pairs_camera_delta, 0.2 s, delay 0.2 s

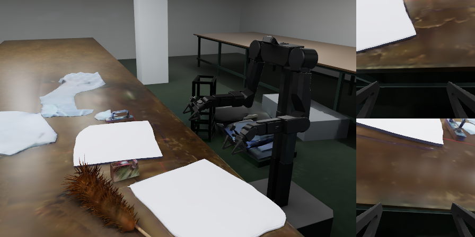R 62 -19 2190, -82 57 -4, -36 -47 81, 99. L 272 170 1729, -75 64 -16, -36 -19 91, 99. Base. Camera 787, 0 -94 -34

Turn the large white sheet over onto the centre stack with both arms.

R: position x=+0 y=+0 z=+0 rotation rx=+0.0 ry=+0.0 rz=+0.1 | base forward=+9 left=+17 turn_left=+0.1
